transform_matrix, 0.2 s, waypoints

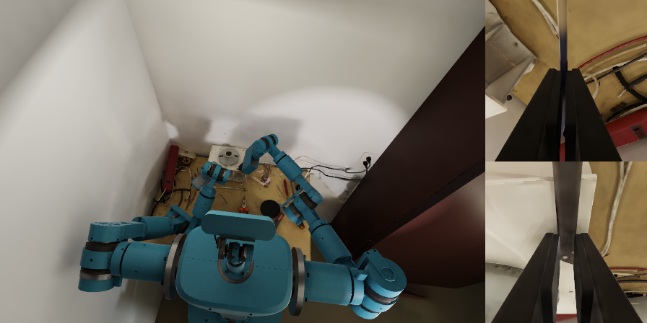R 586 41 125, 3 45 -89, -100 8 0, 8. L 477 210 144, 33 17 -93, -78 61 -17, 2. Camera -153 -16 1260, 57 4 -82, 10 -99 3
right matrix: -0.068 -0.997 0.035 0.586 -0.889 0.077 0.451 0.041 -0.452 0.000 -0.892 0.125; gripper: 0.008
left matrix: -0.535 -0.776 0.334 0.477 -0.775 0.608 0.172 0.210 -0.336 -0.167 -0.927 0.144; gripper: 0.002

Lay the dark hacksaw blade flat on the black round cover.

right matrix: -0.075 -0.997 0.031 0.584 -0.888 0.081 0.453 0.038 -0.454 0.006 -0.891 0.137; gripper: 0.000
left matrix: -0.539 -0.771 0.339 0.478 -0.770 0.614 0.174 0.211 -0.342 -0.167 -0.925 0.144; gripper: 0.000
